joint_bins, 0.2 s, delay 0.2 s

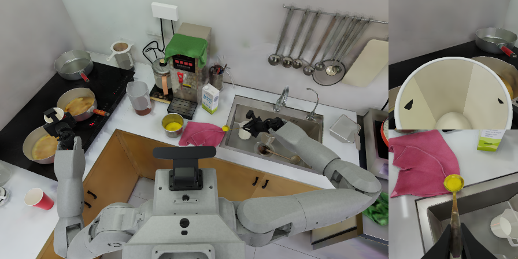R joints -70 -78 91 103 -62 -19 28, 580 -320 377, 44 60 -67, 80 -60 -1, 10. L joints -7 40 27 -117 59 42 -46, 533 639 566, 75 61 -24, 63 -78 1, 81. Camera -164 -28 1492, 55 0 -83, -2 -100 -1

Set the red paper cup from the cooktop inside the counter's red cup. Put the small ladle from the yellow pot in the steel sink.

134 129 124 115 133 135 139 8 113 124 142 120 129 127 132 209
